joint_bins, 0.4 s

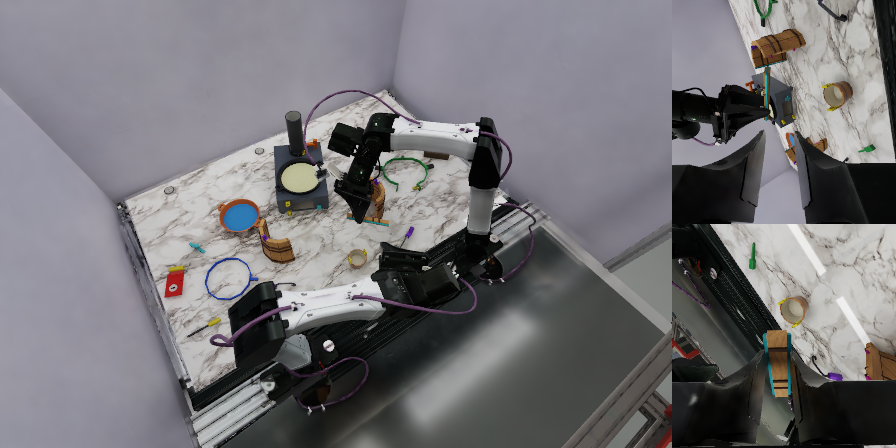R joints 39 105 97 -70 -31 -4, 220 -11 175, -20 53 -82, 67 -54 -51, 27. L joints -106 76 57 -37 -51 40, 72 0 202, 65 -55 -52, -42 31 -86, 33. Camera -183 311 940, 45 -29 -85, -54 -84 0

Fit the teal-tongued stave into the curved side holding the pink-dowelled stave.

128 128 128 129 128 128 44 148 139 127 159 141 157 103
